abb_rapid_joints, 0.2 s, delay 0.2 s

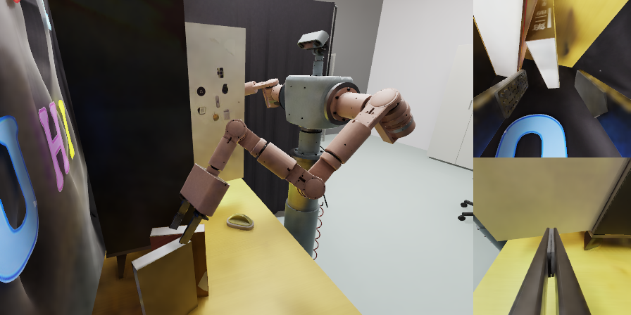R joints -20 44 -15 -45 -6 -82 59, 431 -366 246, 0 94 -34, 100 0 0, 0. L joints -133 -91 122 -86 4 98 137, 678 358 308, 56 15 -81, -25 97 0, 65. Camera 718 923 724, -32 -88 -34, -94 34 0
T_ROB_R: MoveAbsJ [-20.4,43.9,-15.4,-44.7,-6.5,-82.4,59.5], vmax, fine, tool0;
T_ROB_R: g_MoveTo 0.0;
T_ROB_L: MoveAbsJ [-133.0,-91.1,121.5,-85.7,4.0,97.9,137.2], vmax, fine, tool0;
T_ROB_L: g_MoveTo 65.2;

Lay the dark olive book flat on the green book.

T_ROB_L: MoveAbsJ [-133.3,-90.1,121.0,-80.1,1.2,91.0,140.4], vmax, fine, tool0;
